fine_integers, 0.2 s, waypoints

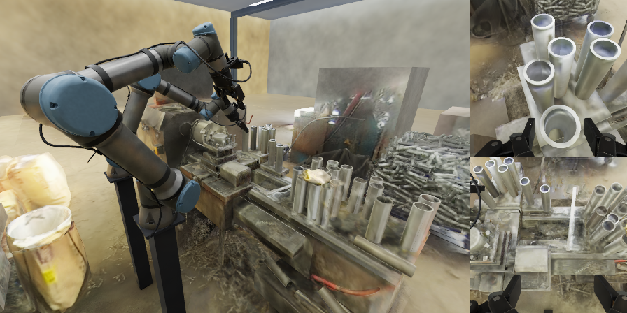R 370 -334 1352, 49 2 -87, 1 -100 -1, 88. L 739 -6 1116, 60 -22 -77, -36 -93 -1, 64. Camera -240 -1058 1496, 60 71 -37, 76 -64 0
36976,-33448,135165,-30212,-113,-8003,8758,73903,-565,111646,28019,-5188,10128,6378

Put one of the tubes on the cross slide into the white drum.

36976,-33448,135166,-30212,-113,-8003,8760,73887,-562,111608,28019,-5188,10128,2406
